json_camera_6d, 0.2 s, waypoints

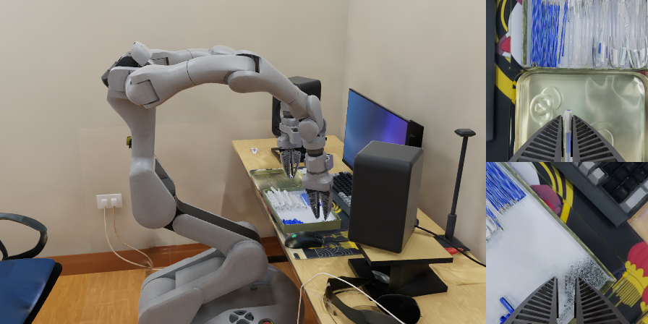R 276 186 1778, 15 90 41, 84 10 -54, 23. L 195 53 2082, 3 97 25, -98 8 -19, 11. Camera 819, 0 -94 -34
{"right": {"position": [0.276, 0.186, 1.778], "rotation": [0.528, -0.420, 0.739, 0.836, 0.105, -0.538], "gripper": 0.023}, "left": {"position": [0.195, 0.053, 2.082], "rotation": [0.207, 0.234, -0.950, -0.978, 0.080, -0.193], "gripper": 0.011}}

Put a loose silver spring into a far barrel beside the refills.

{"right": {"position": [0.275, 0.185, 1.778], "rotation": [0.524, -0.431, 0.734, 0.837, 0.105, -0.537], "gripper": 0.024}, "left": {"position": [0.196, 0.059, 2.087], "rotation": [0.195, 0.250, -0.948, -0.981, 0.071, -0.183], "gripper": 0.000}}
